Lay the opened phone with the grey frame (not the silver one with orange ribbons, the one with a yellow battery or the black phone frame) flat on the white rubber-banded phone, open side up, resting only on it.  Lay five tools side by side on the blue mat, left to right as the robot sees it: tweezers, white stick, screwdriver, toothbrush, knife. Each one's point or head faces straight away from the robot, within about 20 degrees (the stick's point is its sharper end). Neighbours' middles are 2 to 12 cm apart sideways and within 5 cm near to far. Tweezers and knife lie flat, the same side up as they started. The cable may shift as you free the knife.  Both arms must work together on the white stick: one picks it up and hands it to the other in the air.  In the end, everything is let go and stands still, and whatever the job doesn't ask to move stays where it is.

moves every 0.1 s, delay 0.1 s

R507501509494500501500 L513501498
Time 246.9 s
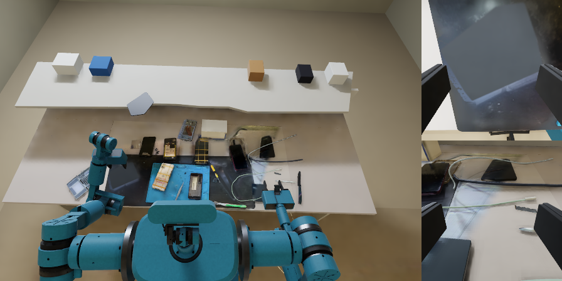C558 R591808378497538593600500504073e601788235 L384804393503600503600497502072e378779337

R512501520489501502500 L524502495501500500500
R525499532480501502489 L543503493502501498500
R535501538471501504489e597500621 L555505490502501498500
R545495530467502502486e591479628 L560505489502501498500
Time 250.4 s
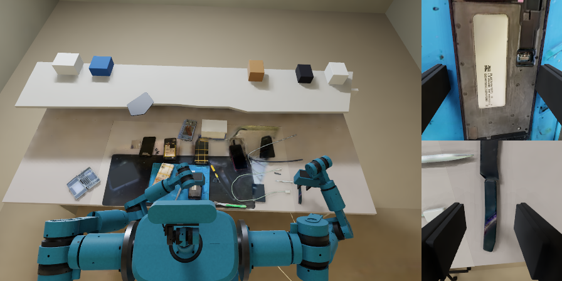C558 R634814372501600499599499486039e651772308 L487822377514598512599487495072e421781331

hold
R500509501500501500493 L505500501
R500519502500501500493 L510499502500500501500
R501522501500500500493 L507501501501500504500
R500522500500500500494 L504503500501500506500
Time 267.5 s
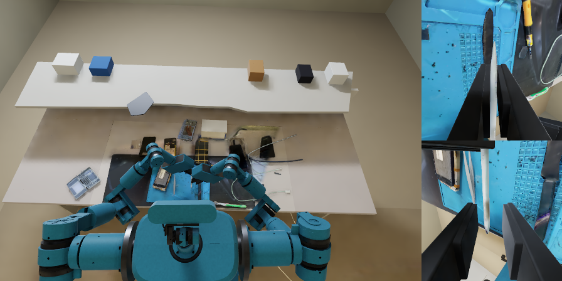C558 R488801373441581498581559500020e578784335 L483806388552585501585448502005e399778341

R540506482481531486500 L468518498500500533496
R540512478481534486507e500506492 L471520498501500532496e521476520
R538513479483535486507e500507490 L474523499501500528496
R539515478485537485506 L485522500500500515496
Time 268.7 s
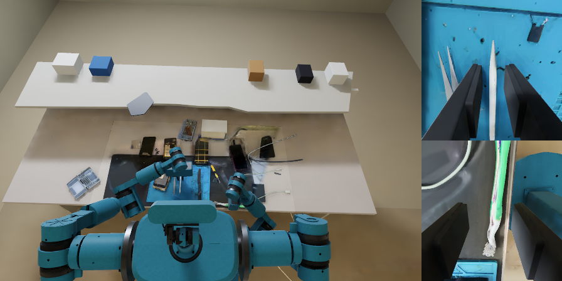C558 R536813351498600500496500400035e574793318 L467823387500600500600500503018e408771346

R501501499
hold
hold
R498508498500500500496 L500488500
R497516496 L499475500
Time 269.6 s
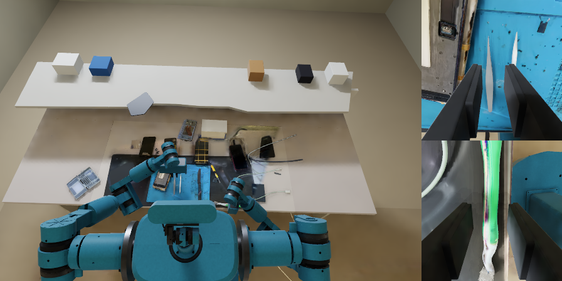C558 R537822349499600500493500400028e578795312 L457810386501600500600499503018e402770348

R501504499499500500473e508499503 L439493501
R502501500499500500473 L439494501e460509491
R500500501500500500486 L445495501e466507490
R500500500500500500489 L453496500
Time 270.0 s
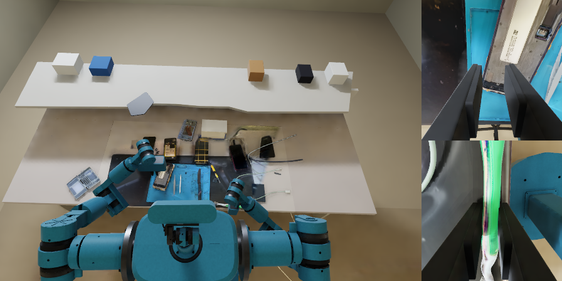C558 R537824349500600499493499400012e581795312 L431807386501600500600499502018e385773346

R500491500500500500489 L466496500
R500482500500500500489 L478498501
R499479501 L489499501
R499479501 L497500500
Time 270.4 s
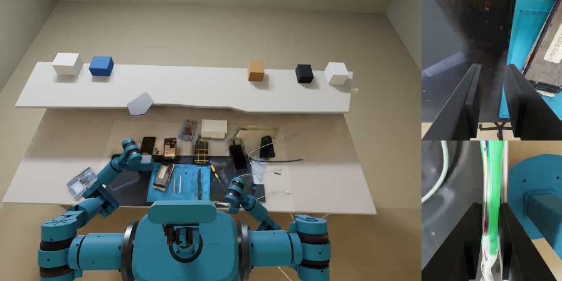C558 R538819349500600499493499400012e579795314 L418805386501600500600499503018e375774344

R499489501
R499498501e503498505
Re505499504
hold
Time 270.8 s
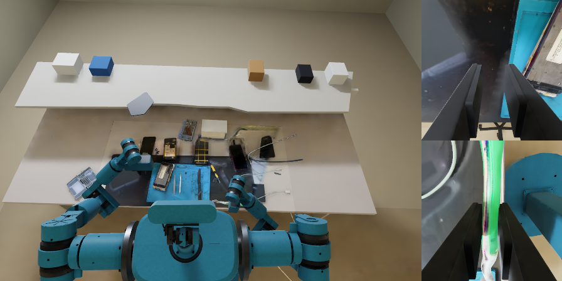C558 R537815349499600499493499400012e576793317 L418805386501600500600499503018e374774344

hold
hold
R489495506500510500490
R477490512500519500490
R461490519500530500490
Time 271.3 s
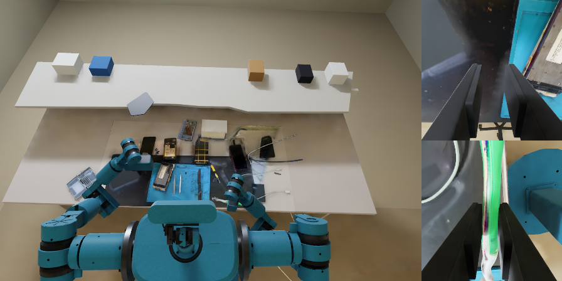C558 R535814351500600499482499402012e572792318 L418805386501600500600499503018e374774344

R449491526500540500490
R444495528500541500490e455478514
R443498528500542500490e475474529
R446498529500542500490
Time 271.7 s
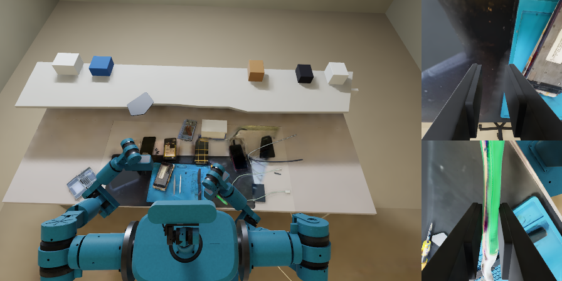C558 R513812362500600499428499431012e554784324 L418805386501600500600499503018e374774344

R448498530501542500490
R454504528501538499490
R460511526500534499490e498458542
R479520516500518499490
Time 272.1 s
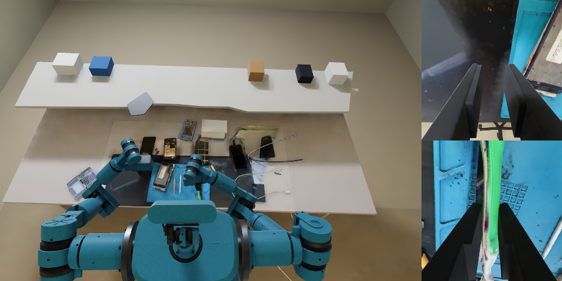C558 R489814372499600499401499488012e550770340 L418805386501600500600499503018e374774344

R497525507501503499490
R500520500
R501512499e509497508
R501506499500500500514e511492512
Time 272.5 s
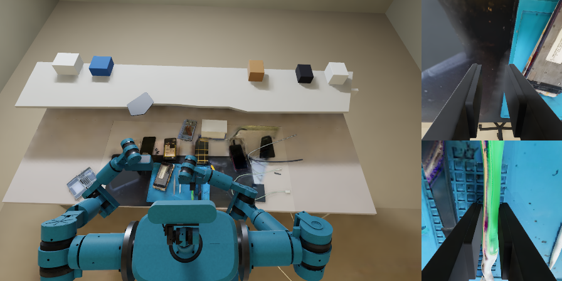C558 R485822375499600499400499497012e550766344 L418805386501600500600499503018e374774344

R503501502501500499513
R501488501500500499507
R500475501
R516475514500494501500e517485520
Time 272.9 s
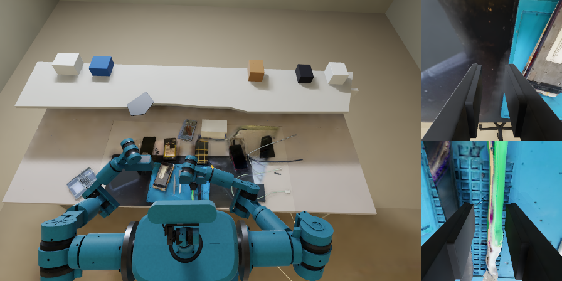C558 R486820375500600499400500498024e553763349 L418805386501600500600499503018e374774344

R531478526500488501500e531484525
R543490537501486499507
R546501539501484500507
R544504536501485500506
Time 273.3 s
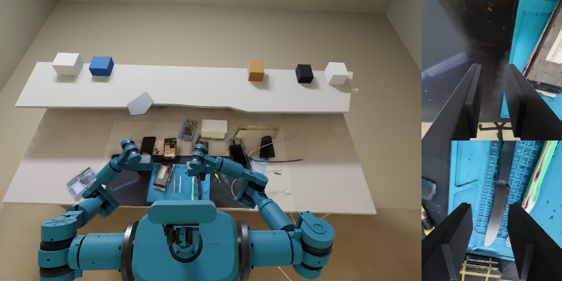C558 R498812387500600499403499477029e563758357 L418805386501600500600499503018e374774344

R540504532500487500500
R528503522500492500500
R518502514500496499500e507502500
R509501507e500504498
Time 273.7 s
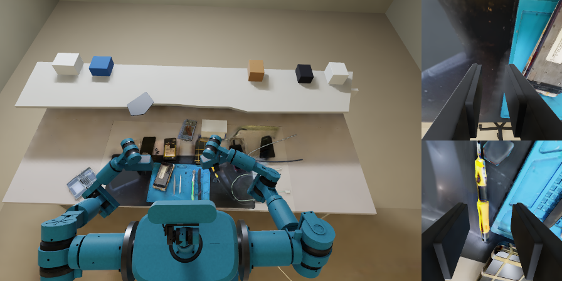C558 R513814399500600500408500461034e575756361 L418805386501600500600499503018e374774344

hold
hold
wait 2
R502507494500499500495
R504513487500498500495
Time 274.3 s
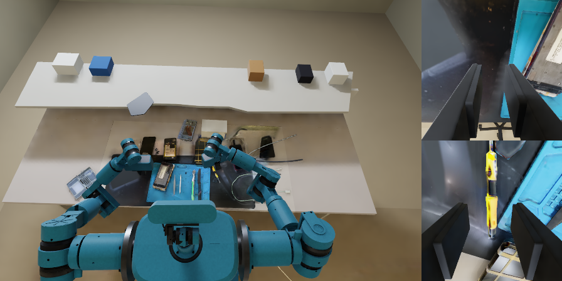C558 R514814400500600500409500459033e575757360 L418805386501600500600499503018e374774344

R503518488500499500492
R503521492500500500493
R502517495
R501511499
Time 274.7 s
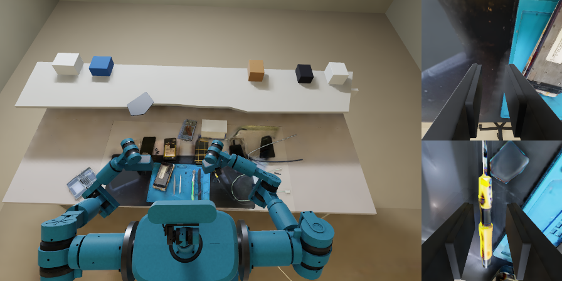C558 R515822395500600500409500458025e577762357 L418805386501600500600499503018e374774344

R500505500500500500476
R501501500500500500476e498504497
R501500501500500500488
R499501499500500500489
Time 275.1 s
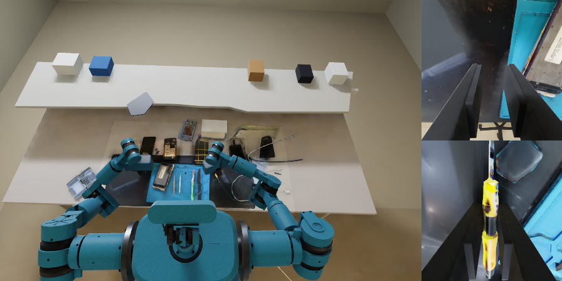C558 R516824396499600500409500458012e577764356 L418805386501600500600499503018e374774344

R500500500500500500489
hold
R501491500
R500482500
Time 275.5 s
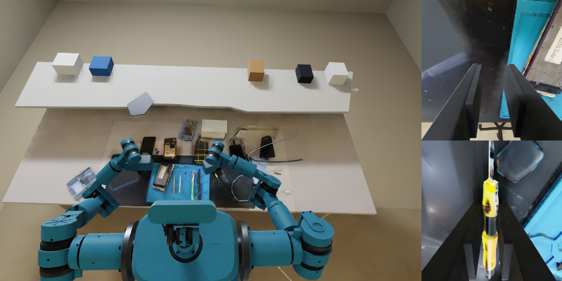C558 R516823396500600500409500458012e577763356 L418805386501600500600499503018e374774344

R500479501
R500480500
R500489501
R499497501
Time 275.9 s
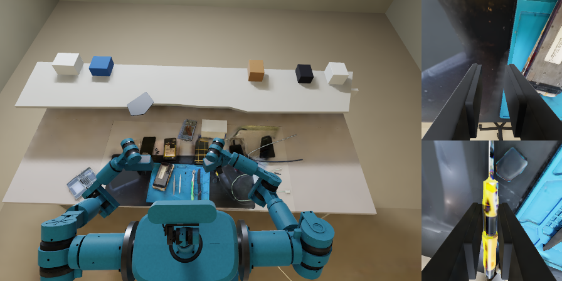C558 R516816396500600500409500458012e577761358 L418805386501600500600499503018e374774344

hold
hold
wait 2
R496498498500491500490
R491496496500482500490
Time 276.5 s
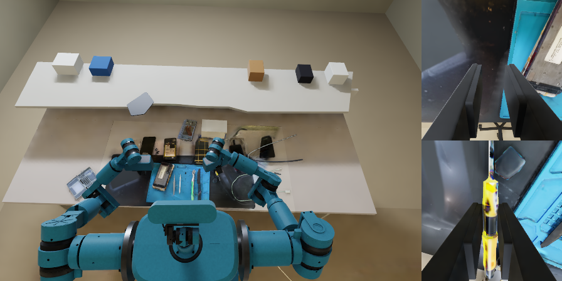C558 R516815395500600500410500456012e576760358 L418805386501600500600499503018e374774344

R485493494500471500490
R480491492500461500490
R479493493501459500490e484493502
R479495492501459500490e482496499
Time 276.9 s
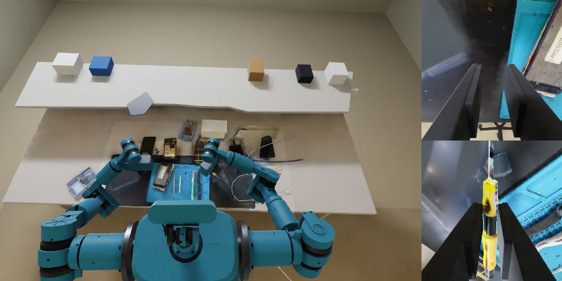C558 R509812393500600500443500418012e573756360 L418805386501600500600499503018e374774344

R477497490500459500490
R478499491500459500490
R478500492500459500490
R479500492500459499490e481496498
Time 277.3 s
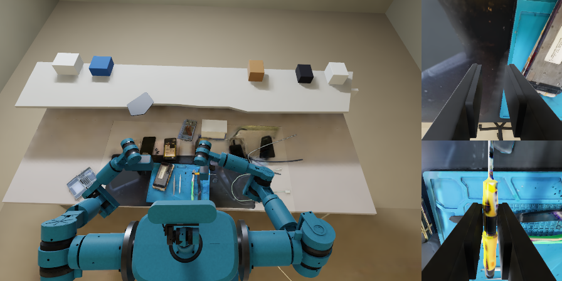C558 R499811388499600499506499400012e567753361 L418805386501600500600499503018e374774344

R479499492501459499490e480498496
R477499490500459501490
R478500491500459500490
R479500492501459499490
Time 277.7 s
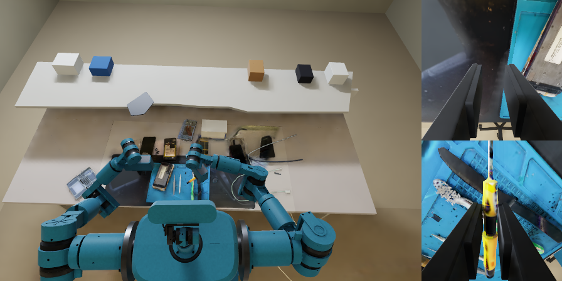C558 R490811384499600499566500425012e559750360 L418805386501600500600499503018e374774344

R478499492500459500490e479496494
R478499492500459500490e479499492
R479508490500463500490
R483516492500468500490
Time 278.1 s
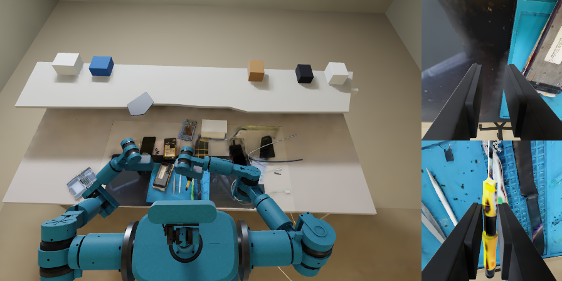C558 R480812380500600500598500481012e551748358 L418805386501600500600499503018e374774344

R491522496500483500490
R498525500
R501519499e497513491
R501511499e498510493
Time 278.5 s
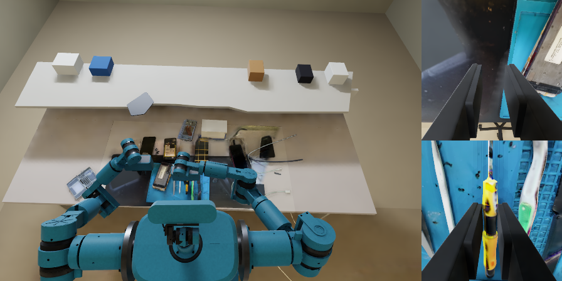C558 R477820379499600500600501502012e548749356 L418805386501600500600499503018e374774344

R499505499500500500514
R500502500500500500513
R500489499500500500507
R500476500
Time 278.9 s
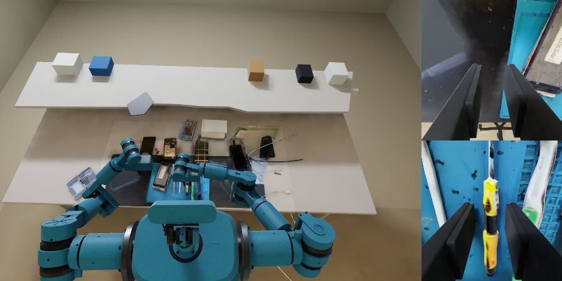C558 R477822379500600500600500502024e548751355 L418805386501600500600499503018e374774344

R517470503
R535469505
R549481508
R556491508e547520503
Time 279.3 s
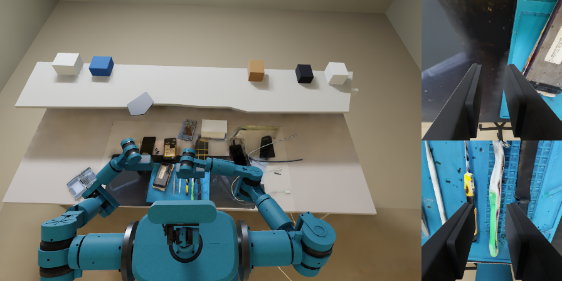C558 R486810379499600500600501504024e557750359 L418805386501600500600499503018e374774344

R559494508e547523498
R557495506
R552495507
R546495506
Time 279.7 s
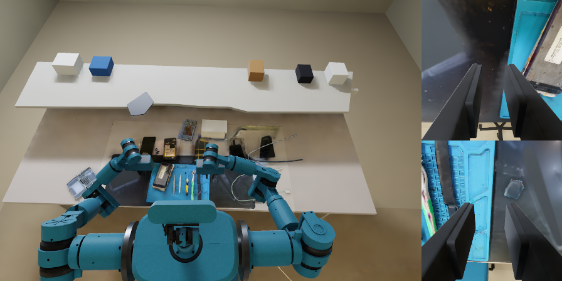C558 R510806383499600500600501503024e576756361 L418805386501600500600499503018e374774344

R533497504e520514492
R522499503e508515490
R509500500
hold
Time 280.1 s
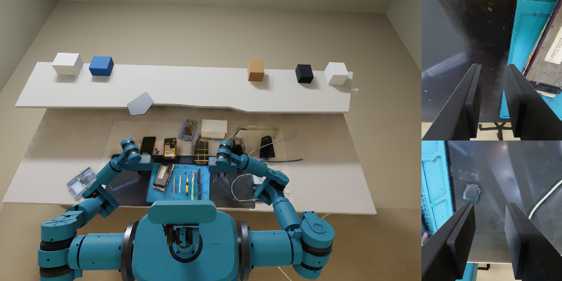C558 R523805385499600500600501503024e586760359 L418805386501600500600499503018e374774344

hold
hold
hold
hold
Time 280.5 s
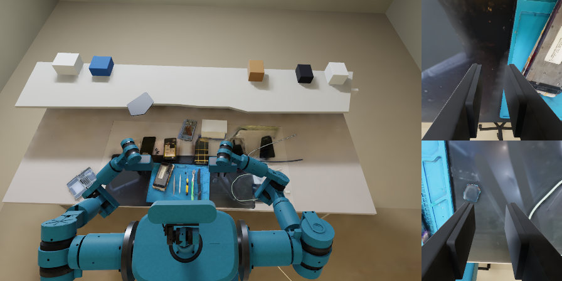C558 R523805385499600500600501503024e586761359 L418805386501600500600499503018e374774344

hold
hold
hold
hold
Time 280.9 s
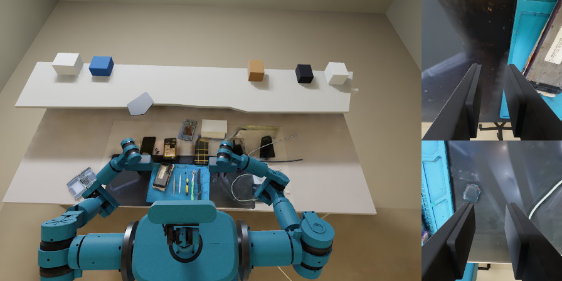C558 R523805385499600500600501503024e586761359 L418805386501600500600499503018e374774344

hold
hold
hold
hold
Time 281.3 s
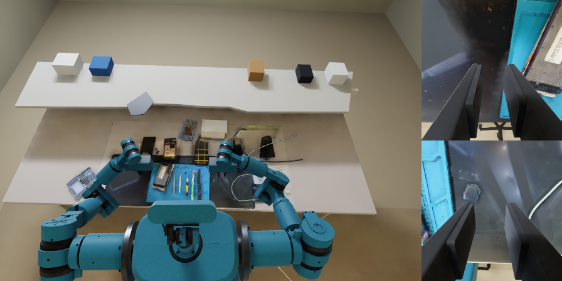C558 R523805385499600500600501503024e586761359 L418805386501600500600499503018e374774344

done
